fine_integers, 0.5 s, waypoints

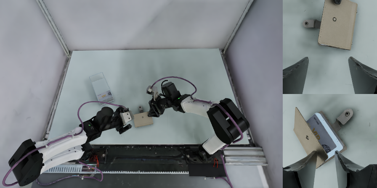R 226 -25 57, 7 79 -61, 86 -36 -37, 30. L 176 95 70, 44 -74 -51, -90 -38 -22, 67. Camera -173 0 944, 51 3 -86, 1 -100 -2
22639,-2529,5668,-20211,-10982,-6330,3012,17641,9520,6984,19541,-14740,12855,6714

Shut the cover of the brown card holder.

25411,-2970,4535,-20772,-7957,-3832,3112,17672,7222,6740,19550,-14710,12928,6844
